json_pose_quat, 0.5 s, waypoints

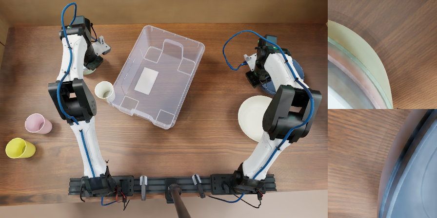R 407 -383 56, 5 -31 -95, 33 -90 30, 6. L 494 334 63, 6 14 -99, -62 -77 -14, 10. Camera 28 29 898, 30 0 -95, -2 -100 0
{"right": {"position": [0.407, -0.383, 0.056], "rotation": [0.156, 0.973, 0.167, -0.003], "gripper": 0.006}, "left": {"position": [0.494, 0.334, 0.063], "rotation": [0.075, -0.941, 0.331, -0.004], "gripper": 0.010}}

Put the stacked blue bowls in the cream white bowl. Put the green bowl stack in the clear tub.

{"right": {"position": [0.408, -0.380, 0.141], "rotation": [0.168, 0.980, 0.102, 0.007], "gripper": 0.000}, "left": {"position": [0.491, 0.320, 0.176], "rotation": [0.116, -0.947, 0.289, -0.083], "gripper": 0.000}}
